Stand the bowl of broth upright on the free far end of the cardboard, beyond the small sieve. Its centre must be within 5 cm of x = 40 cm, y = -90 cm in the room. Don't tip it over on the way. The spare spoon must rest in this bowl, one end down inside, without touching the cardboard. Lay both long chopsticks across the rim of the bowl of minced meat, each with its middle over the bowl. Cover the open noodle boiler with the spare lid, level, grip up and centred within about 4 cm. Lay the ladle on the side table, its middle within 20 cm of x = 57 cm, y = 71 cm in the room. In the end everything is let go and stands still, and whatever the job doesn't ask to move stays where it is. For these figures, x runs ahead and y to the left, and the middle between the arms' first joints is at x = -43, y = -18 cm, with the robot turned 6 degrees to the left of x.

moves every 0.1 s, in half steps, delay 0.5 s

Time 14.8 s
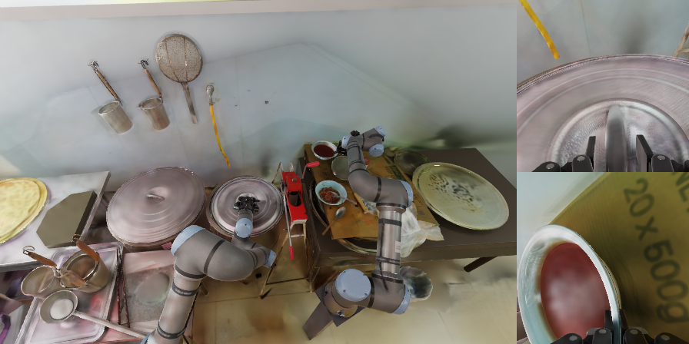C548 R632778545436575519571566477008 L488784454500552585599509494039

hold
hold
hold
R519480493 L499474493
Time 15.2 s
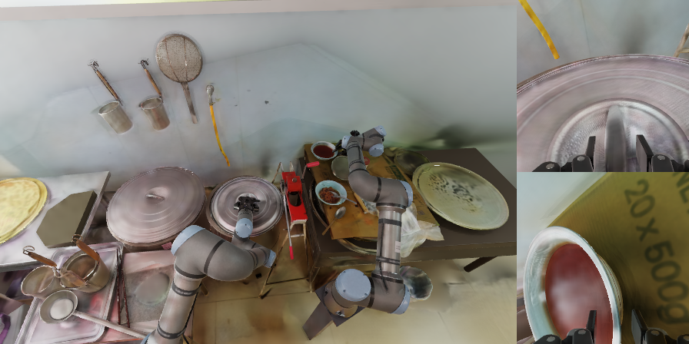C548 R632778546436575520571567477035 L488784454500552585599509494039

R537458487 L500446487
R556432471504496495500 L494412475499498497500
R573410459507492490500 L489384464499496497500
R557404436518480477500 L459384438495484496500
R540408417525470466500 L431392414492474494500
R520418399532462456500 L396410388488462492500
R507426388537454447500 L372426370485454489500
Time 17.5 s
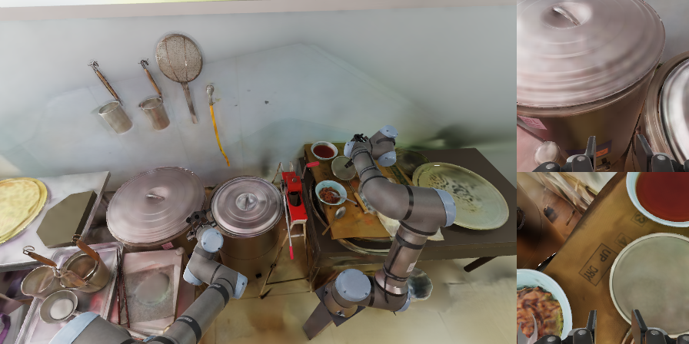C548 R632751489469593519569508572035 L431754392461573556582500558039

R450506336504404487500 L373506315496466494500
R449510338504404487500 L373506315496466494500
R451518348503406488500 L376508314496466494500
R454526356504408491500 L376508314496466494500
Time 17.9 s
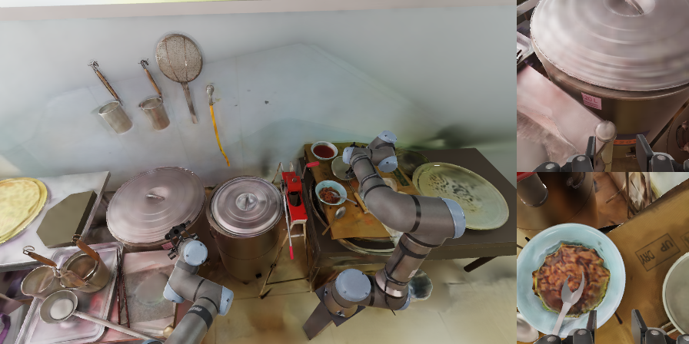C548 R626751470469595509536503593035 L414753370454576546571500571039

R456538370503410493500 L375510316495466496500
R460548381503412495500 L375512316495466496500
R462558393502416496493 L374530322497466496500
R464566403501418498493 L375546327498466495500
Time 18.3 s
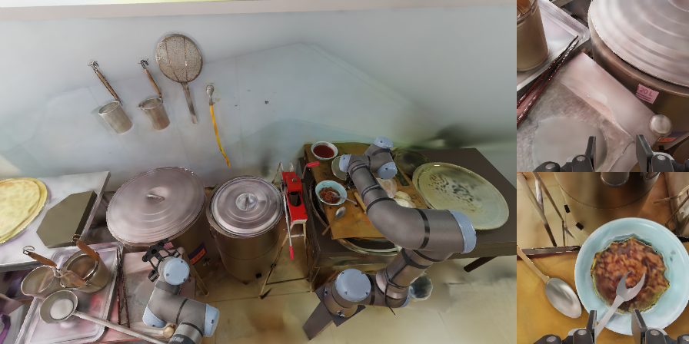C548 R620752450473596499497501600035 L398753348450578538560500580039

R470562419501430498491 L380578347498466495500
R474556434501440498490 L386604368498466495500
R482538454502458501500 L402612395499470497500
R488524470502474501500 L416610416499474497500
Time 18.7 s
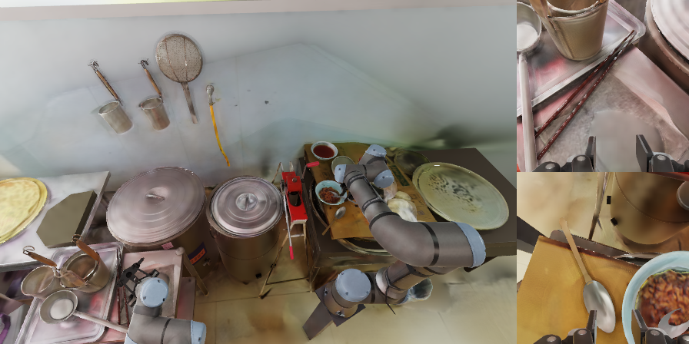C548 R614756434478597491461500592035 L383754326447580529548500588039

R494512484502484501500 L444582442499482497500
R497506492500492500500 L464552463501488498500
R500502496 L481528480500494500500
L489514490
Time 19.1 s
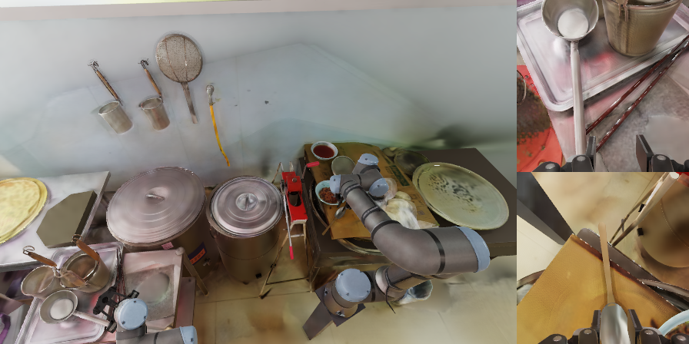C548 R610763424483597485435500576027 L368763308445581520535500594039

L495506496
hold
hold
hold
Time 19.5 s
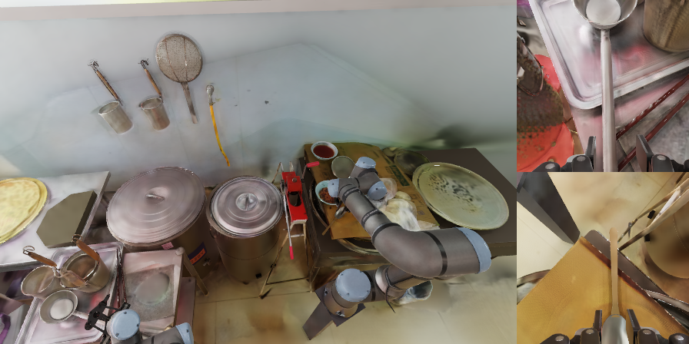C548 R609765422484597484429500570025 L360773300445582515526500596039

hold
hold
R496524500
R491546500
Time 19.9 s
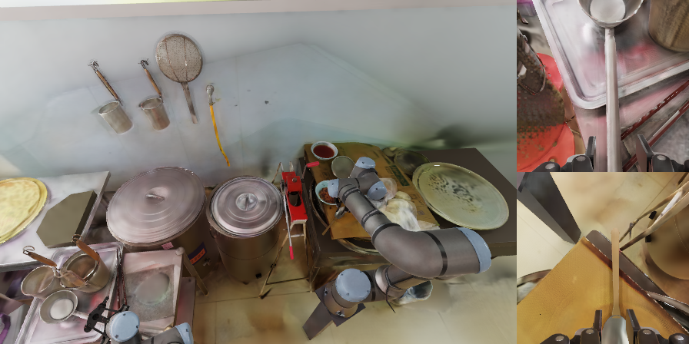C548 R609765421484597483428500569025 L360775299444582515526500597039

R485576499500502500500 L496526503
R481598498 L493552505
R481598498 L488584507
R484590497 L485608508
R488572497 L484606506
R491556496 L487594505
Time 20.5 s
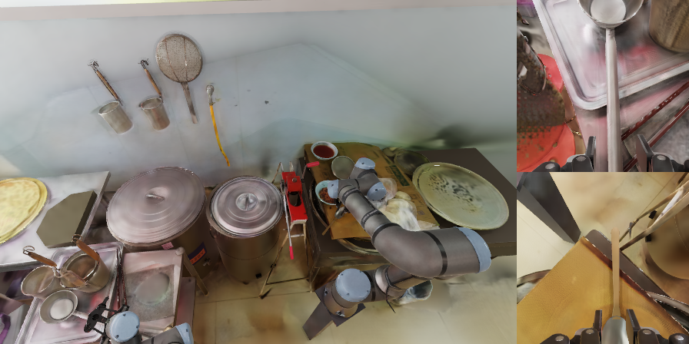C548 R609767421484597484428500570025 L360775299444582515526500597039

R493546497 L488578501
R494538495 L488564501
R495528496 L493544501
R496518498 L496530500
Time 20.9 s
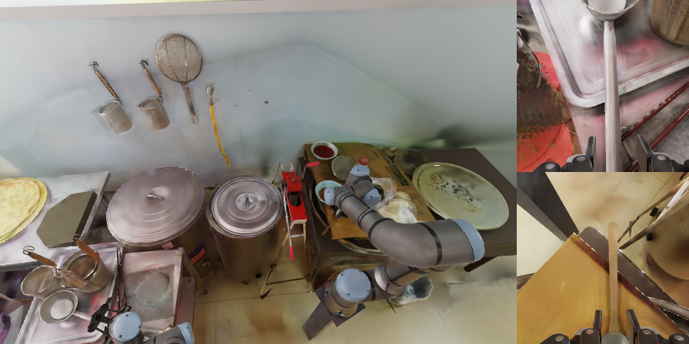C548 R607778421484597484429500570025 L358783300444582515526500597039

R496512498500502500475 L498516499501498498461
R498506499500502500475 L498508499501498498461
R498504499500502500475 L498504499501498498461
hold
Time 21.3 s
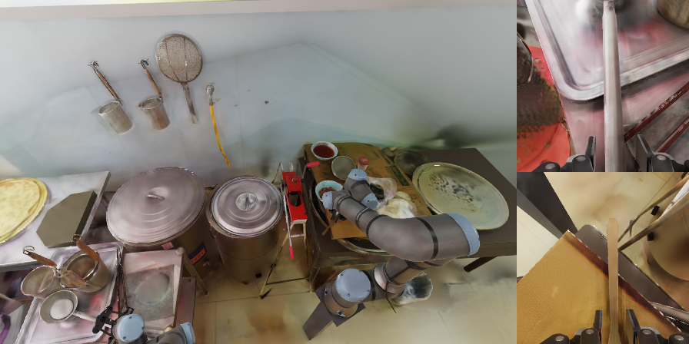C548 R606784421484597484429500570025 L357793301444582515526500597039

R500502500500500500486 L499502502500500500471
R500502500500500500489 L500500500500500500481
R500502500500500500489 L502500501500500500481
R500500500500500500489 L502500501500500500481
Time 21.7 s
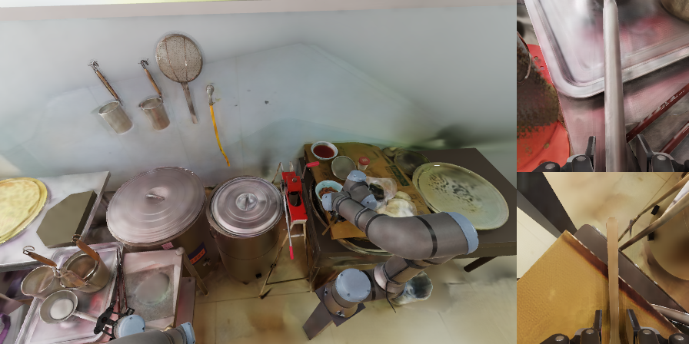C548 R606786420484597484429500570019 L356795301444582514525500597034

hold
R496476485 L496472500499496502490
R495452469 L492444498500492504490
R498408468500510500490 L481392498500484509490
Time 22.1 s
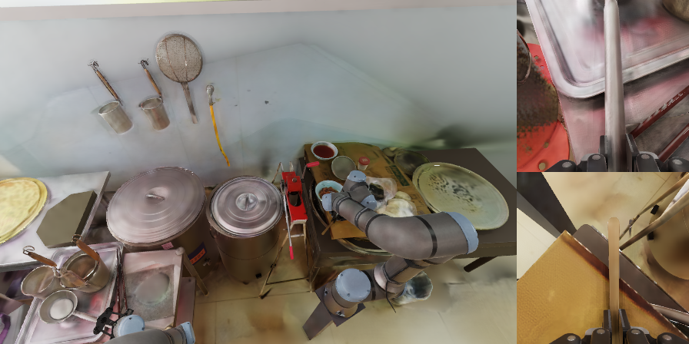C548 R606786420484597484429500571010 L356796301444582514525500597019

R505372471500522500490 L472350498500478513490
R516342503502540501490 L466314497501472516490
R526322533502556501490 L462292495503470517490
R535342588503570504490 L462278495502470519490
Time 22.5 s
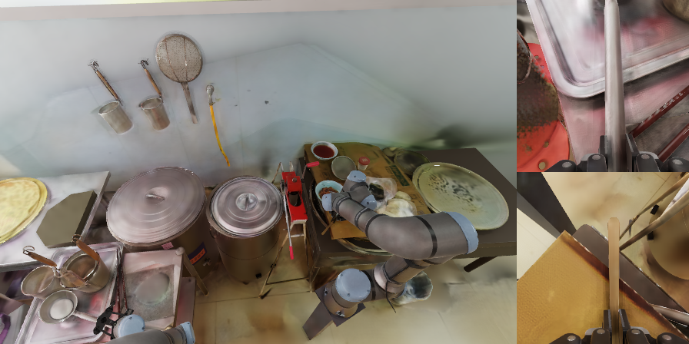C548 R606786420484597484429500571010 L356795301444582514524500597019

R542366635504580506490 L465272494502470519490
R543402683505584509490 L466264497502472519490
R546432715506586510490 L470260499502476519490
R546452737506586512490 L471256504500480518490
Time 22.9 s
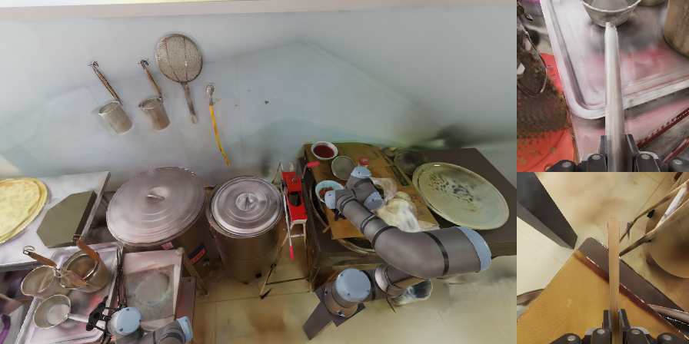C548 R606773417483597485435501576010 L353780301440579509516501599020

R547464749507588512490 L474252508499484520490
R544472756507586512490 L478250509499486520490
R540478759507584514490 L480250510499488520490
R530482761507580517490 L478250518499492520490
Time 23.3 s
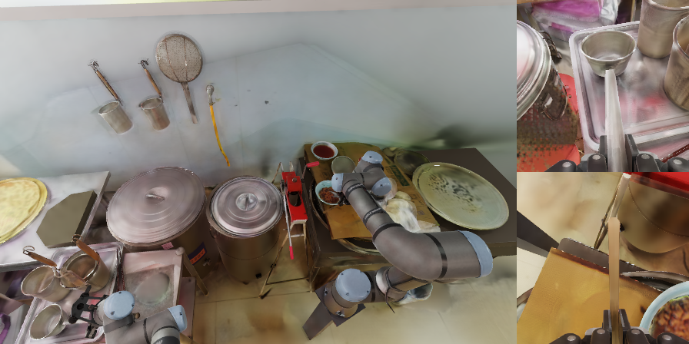C548 R610756431477597492462498592010 L348754301434575502503501600019

R521486761507576517490 L476252526499494520490
R508490761507570519490 L469266556499500520490
R498494763508566521490 L462280584501506521490
R484498761507560523490 L454322629501518521490
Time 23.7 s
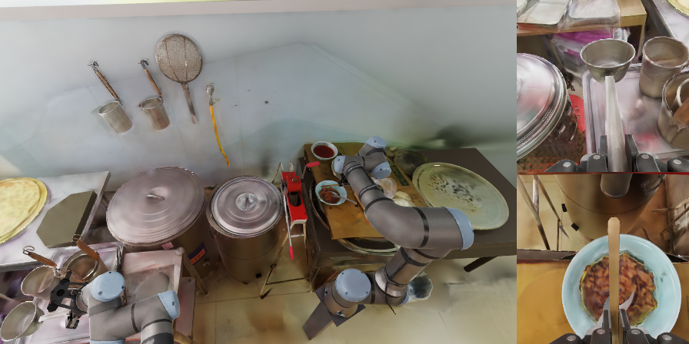C548 R615751460472596504497495600010 L345725302428570497496501600019

R473500760508556526490 L447360665502528519490
R461504758509550528490 L443416697503536517490
R450506758509546528490 L441462716503542517490
R445514749509542528490 L440500726502546514490
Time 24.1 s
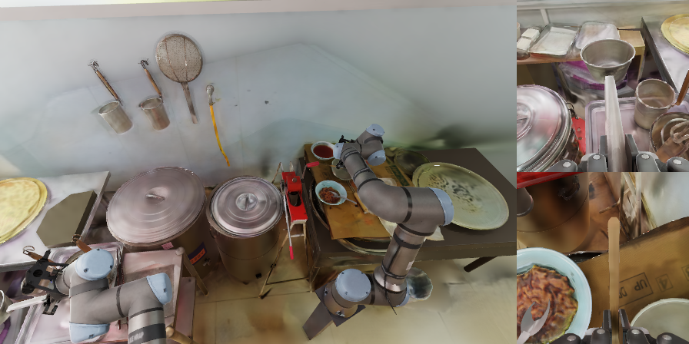C548 R617750491469594516529493595010 L342696306423564494493500600019

R444520742509540527490 L440524731503548512490
R453550699507532523490 L440538731503550512490
R462576659507526519490 L442546732504550511490
R474604605505516513490 L440552731504550511490
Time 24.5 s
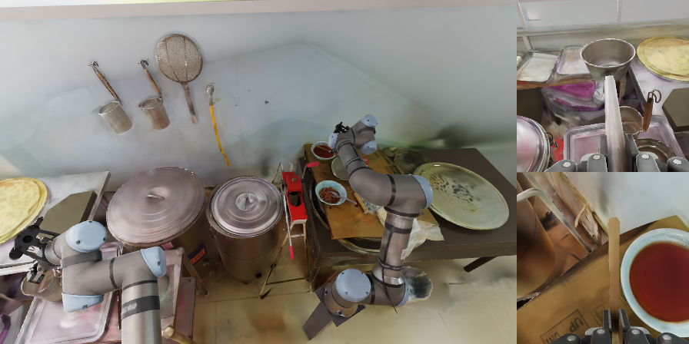C548 R615750523465590527552495585010 L336678324419558503503499600019

R485622564503510508490 L439556730504548511490
R493612534503506504490 L432562725502546510490
R497598516 L425570721503544508490
R499578506 L418580713501542507490
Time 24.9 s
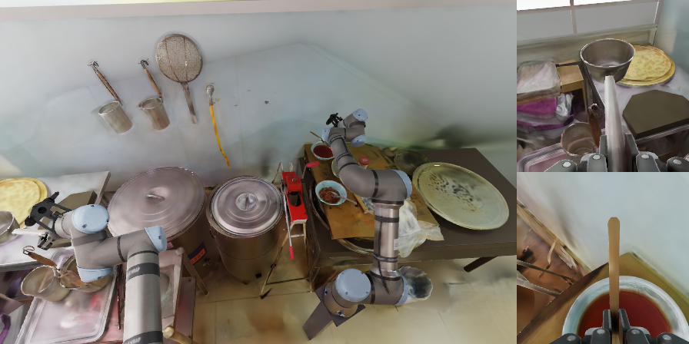C548 R608753551460584536566499575010 L328680352418554519522499597019

R501564503 L410590705500538504490
R502542501 L400602694499534502490
R500526500 L392610683497530501490
R500514500498500499516 L382622667496524498490
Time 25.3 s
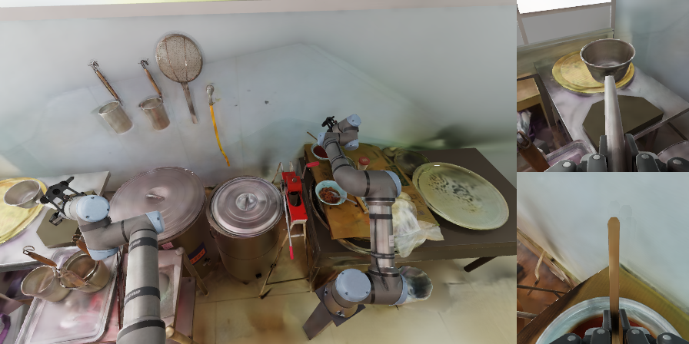C548 R606766561459582540570500572010 L321687380422551536541499591019

R500508500498500499516 L373632654495520497490
R500504500498500499516 L365642637494514495490
R502500501500500500516 L359650623493510492490
R504470495500500500510 L354656610492506489490
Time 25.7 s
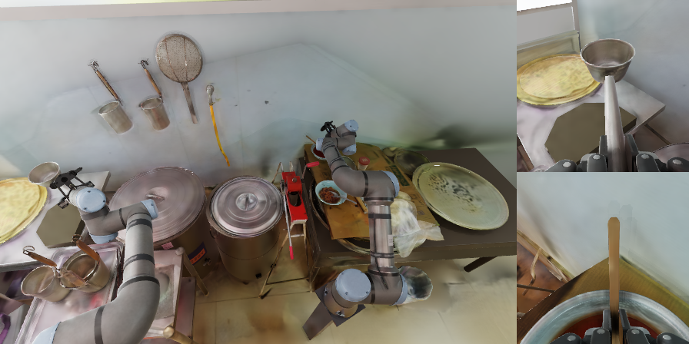C548 R606774562459582540570500571010 L310698405428550549556499583019

R509444491 L351662599492502489490
R516404481 L349664592490500489490
R526366475 L349666588490500489490
R550352460499508497500 L362658567490498489490
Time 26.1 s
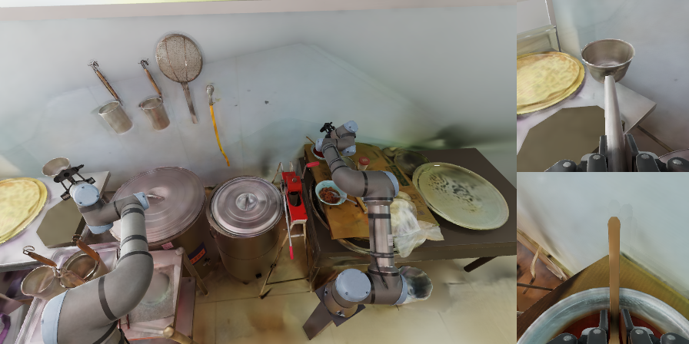C548 R605776562459582540570500571021 L295714424433552554563500578019

R571348445495514496500 L375650549492500489490
R609360426490526493500 L395640521491500491490
R640376407485534490500 L410632499493500492490
R665390393484542488500 L424626477493500492490
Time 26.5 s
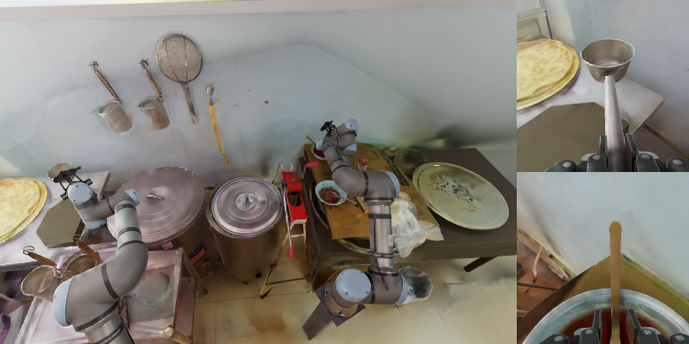C548 R606771561459582539570501571026 L278733437437557553564500577019

R680398384482546487500 L431622463495500493490
R689408378482548487500 L447612463494500495490
R695416376482550487500 L458604467495500496490
R701426372483550490500 L474594476495500496490
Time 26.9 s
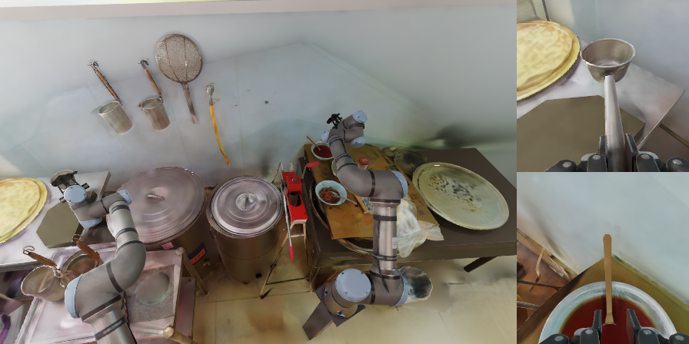C548 R614754555463584540574501567026 L262752444439562550564500577019

R706434370485548490500 L483590485495500496490
R712444367487548494507 L491584491495500496490
R719452363489548495507 L495582496495500496490
R722462360493546497511 L499560497
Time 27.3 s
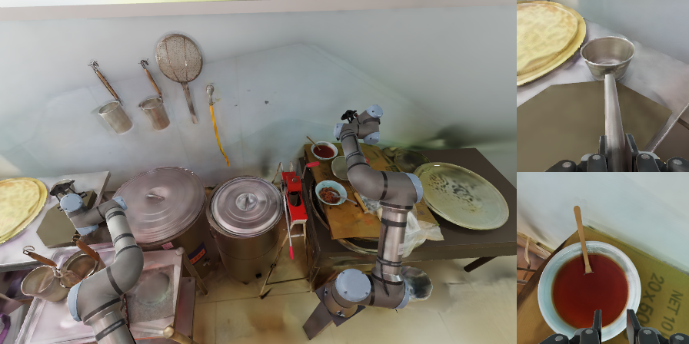C548 R634743542474588539585501553026 L253767441441565548563500577019

R725470359495546497511 L500540500
R725476359496544498510 L502522501498500499521
R726482358496544498508 L502510501498500499521
R726484358498542499508 L502504501498500499521
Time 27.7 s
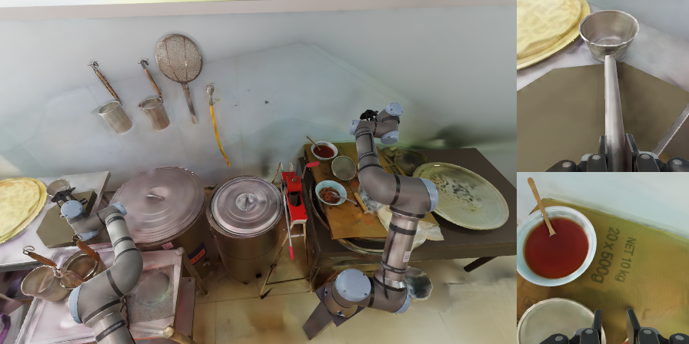C548 R658735527486592537594501535026 L251778438442567547563500577019

R726484358498542499508 L502500501500500500521
R726484358498542499509 L502500501500500500517
R727484358498542499507
R727486358500544500509
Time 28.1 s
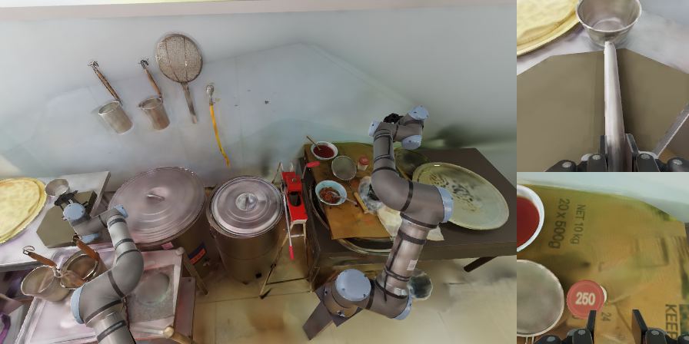C548 R685732511494593536599500516036 L250785438443568546563500577019

R727490358497544501508
R727490358499544502508
R727490358497544501508
R719490363498542499509 L499496502
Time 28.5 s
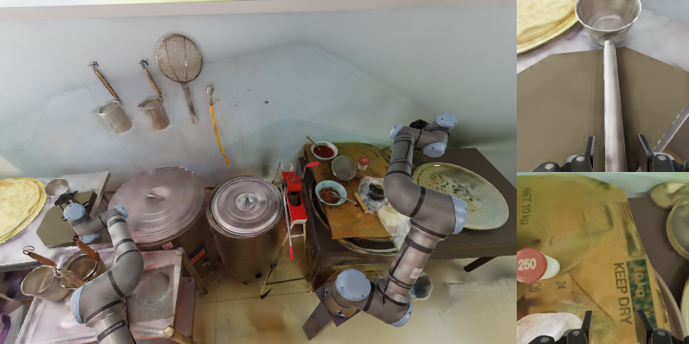C548 R712730495500593536600500499043 L250785438443568546563500577040

R712490368498540499507 L499494502
R681492385498534499507 L500496500
R653492403500528500505 L500496500
R606496431500520500500
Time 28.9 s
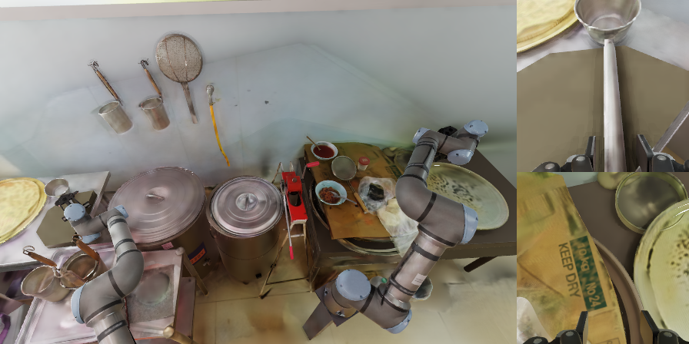C548 R739729478506594534598500481051 L251786438443568546563500577040

R568496455500512500500
R537498473500508500500
R520498485
R511500492
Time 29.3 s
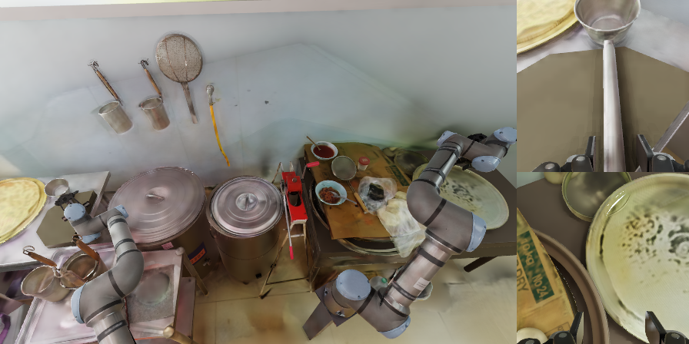C548 R764727463512594532594500465059 L251785438443568546563500577040

R505500494
R504500497
hold
hold
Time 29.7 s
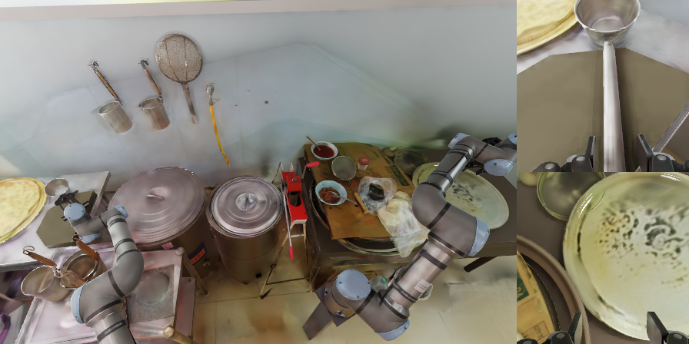C548 R774727457514594531591500459061 L251785438443568546563500577040

hold
hold
L511476496
L522450495
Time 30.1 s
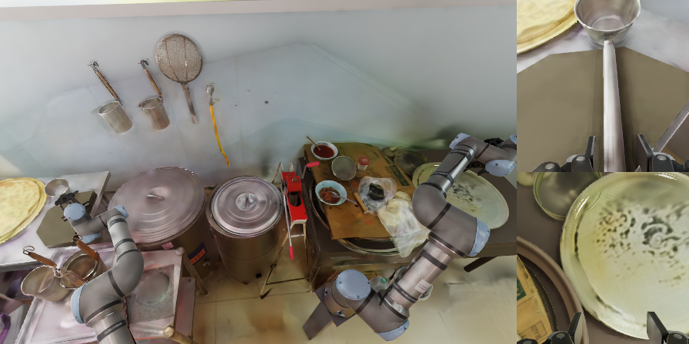C548 R775727456514594531591500458061 L251785438443568546563500577040

L542420491
L559396488
L589388485498504499500
L612388483498508499500
L646398481498512499500
L671410480498516499500
L690424469499518497500
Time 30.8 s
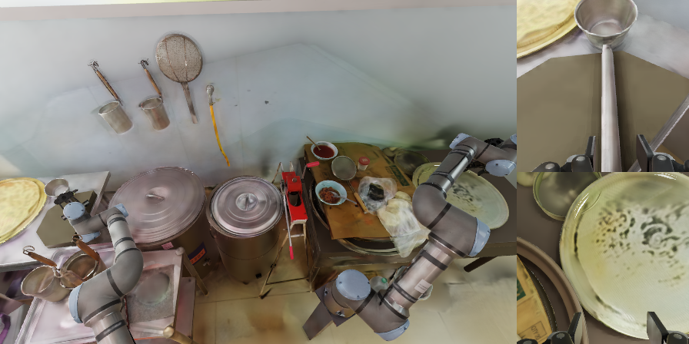C548 R775727456514594531591500458061 L253780438443568546563500577040

L700434458497520496500
L703448438495522496500
L705458419495522496500
L699474394494522495500
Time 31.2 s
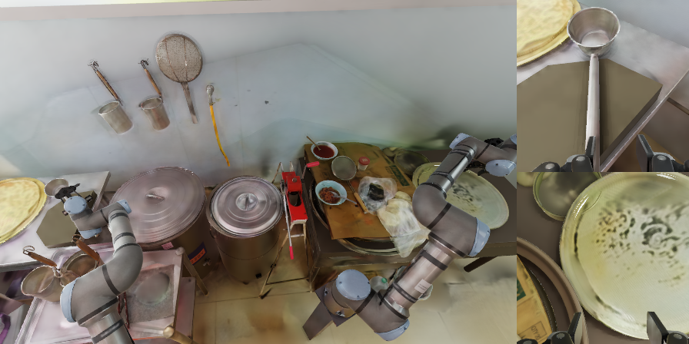C548 R775727456514594531591500458061 L265767436445569547565500576040

L694486373492522494500
L686498356490522493500
L681504345490520493500
L675510338488520492500
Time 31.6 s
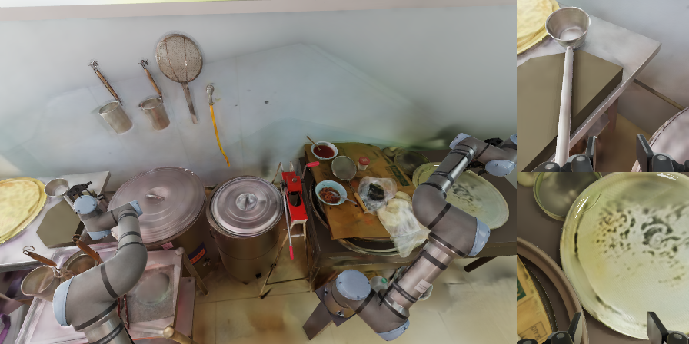C548 R775727456514594531591500458061 L289758432449570551571500570040

L673512334488520492500
L672514332488520492500
L672516332488520492500
L669518328488520492500
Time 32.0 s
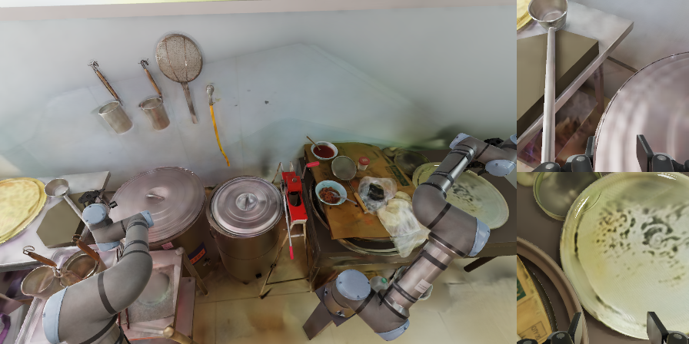C548 R775727456514594531591500458061 L312756418456572553577500564040

L663520325488520492500
L644530316490518493500
L626540307490518493500
L591554302490516493500
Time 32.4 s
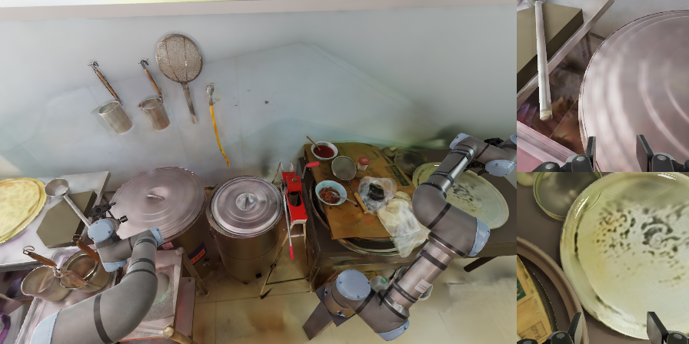C548 R775727456514594531591500458061 L333757398463576553582501557040

L560564296490514493500
L522574297491512496507
L494582300493510497507
L473586305493508497509
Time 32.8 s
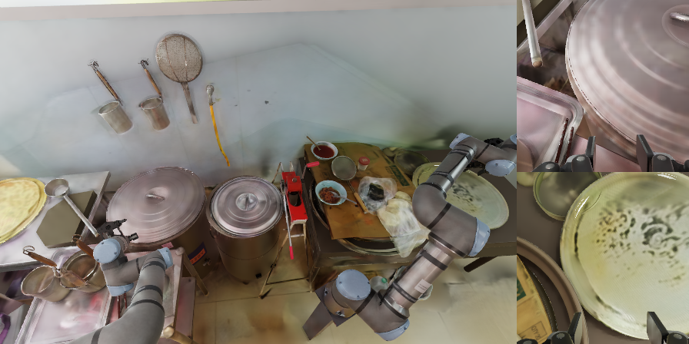C548 R775727456514594531591500458061 L352759377469580552586501550040

L460588310495508497509
L460578332495506497506
L464570354495506497500
L474550397
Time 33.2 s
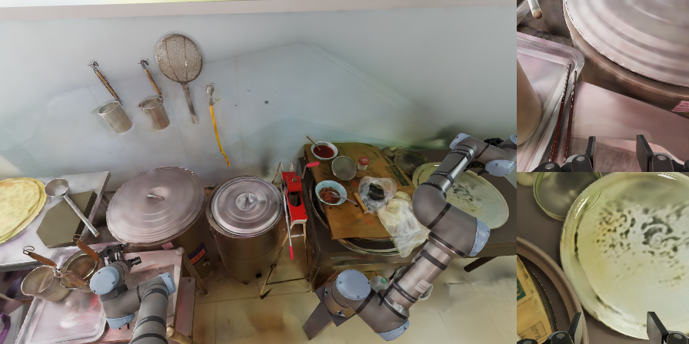C548 R775727456514594531591500458061 L360766353474582550589500545040

L485532435
L492520465
L497510483
L500506491
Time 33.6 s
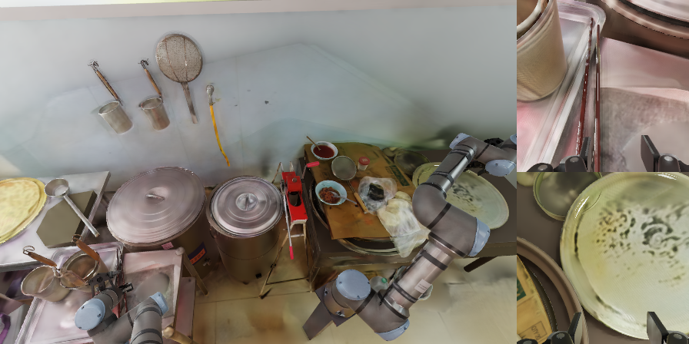C548 R775727456514594531591500458061 L356775331477584549591500542048

L500504496
L501504498
hold
hold
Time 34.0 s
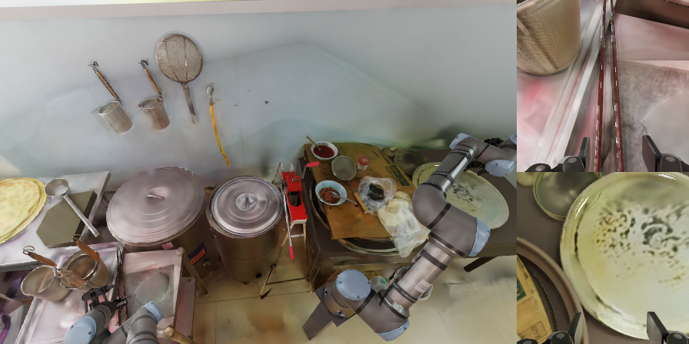C548 R775727456514594531591500458061 L353780321478585548591500541050

hold
hold
hold
L492514516
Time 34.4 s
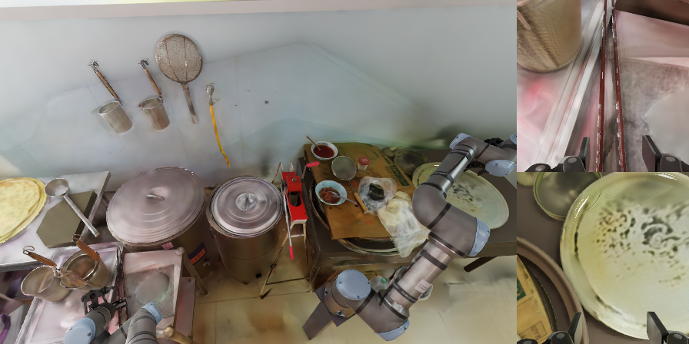C548 R775727456514594531591500458061 L353781320478585548591500541050

L484528530500502500500
L477554542
L471574551
L476576546
L480574537
L486560529
L490548522
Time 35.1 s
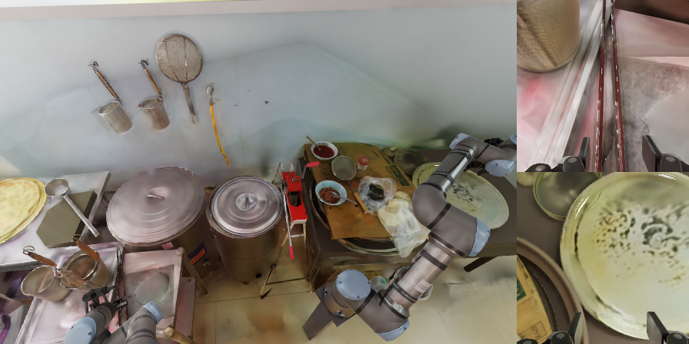C548 R775727456514594531591500458061 L353782322479585548591500541050

L492538516
L491532514
L493522510
L495514506
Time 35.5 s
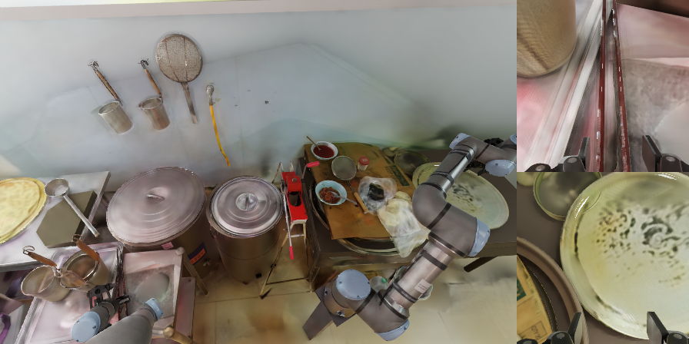C548 R775727456514594531591500458061 L350791327479585548592500540050

L496508505502500501460
L496502503502500501460
L497500501500500500460
hold
